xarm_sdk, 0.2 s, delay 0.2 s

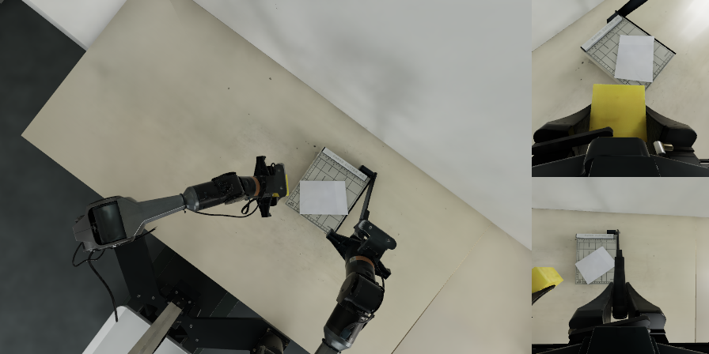R 404 -269 208, 38 0 -92, 1 -100 1, 18. L 398 -30 80, 33 -39 -86, -75 -66 1, 57. Camera 366 -17 1040, 4 3 -100, 59 -81 0
right.set_servo_cartesian([404.4, -269.0, 208.4, 179.6, -22.4, 0.7])
right.set_gripper_position(152)
left.set_servo_cartesian([398.0, -29.9, 79.6, 179.3, -30.6, -48.4])
left.set_gripper_position(489)

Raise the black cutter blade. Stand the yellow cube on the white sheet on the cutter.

right.set_servo_cartesian([418.6, -267.6, 221.0, 179.6, -26.6, 0.6])
right.set_gripper_position(98)
left.set_servo_cartesian([413.3, -93.1, 69.5, 179.6, -29.6, -49.7])
left.set_gripper_position(392)
